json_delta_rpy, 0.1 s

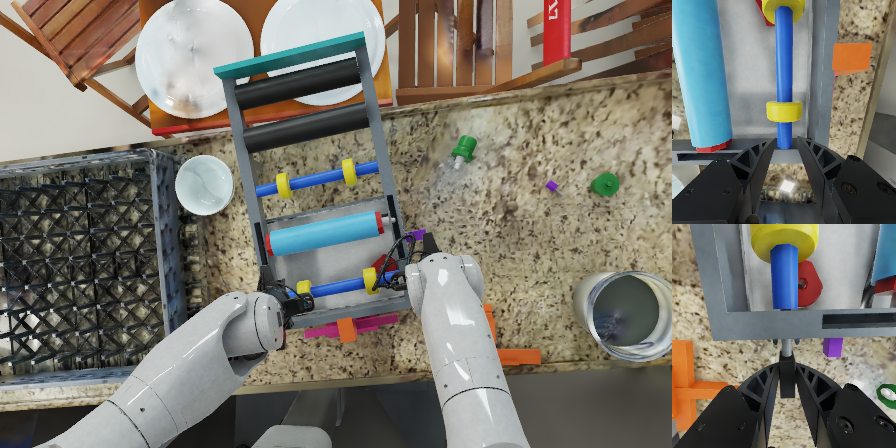R 388 -282 92, 0 -1 -100, 98 20 0, 16. L 326 8 135, 0 -1 -100, -98 -21 0, 37. Camera 476 -204 1101, 0 12 -99, 1 -99 -12

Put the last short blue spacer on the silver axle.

{"right": {"grip": 0.00}, "left": {"position": {"x": 0.5, "y": 0.1, "z": 0.1}, "grip": 0.42}}
